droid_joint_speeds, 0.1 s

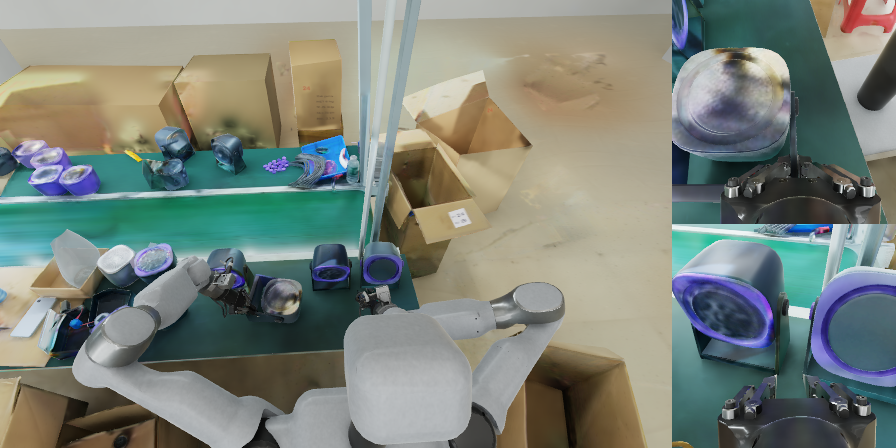R joints -138 -42 92 133 121 1 62, 475 -65 109, 73 20 -65, 27 -96 0, 30. L joints 99 40 -35 -89 -61 -22 61, 415 319 87, -8 -49 -87, -99 17 -1, 7. Camera -80 59 1137, 65 -3 -76, -5 -100 0

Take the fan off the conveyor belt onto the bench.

[0.00, 0.00, 0.00, 0.00, 0.00, 0.00, 0.00, 0.66, 0.01, 0.02, -0.01, 0.04, -0.03, -0.01, 0.05, 0.66]
